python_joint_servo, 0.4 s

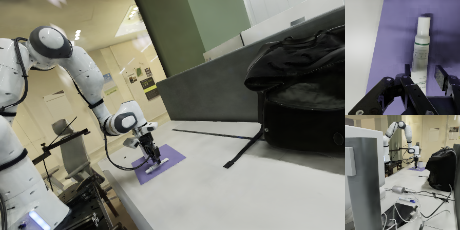R joints 16 38 1 -134 0 173 12, 468 138 34, 1 1 -100, -6 100 1, 43. Camera 197 -704 415, 48 85 -21, 76 -52 -38
arm.servo_j([0.271, 0.657, 0.021, -2.340, 0.008, 3.014, 0.211])
arm.gripper.move(0.043)

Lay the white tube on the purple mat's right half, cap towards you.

arm.servo_j([0.273, 0.347, 0.025, -2.418, 0.014, 2.772, 0.218])
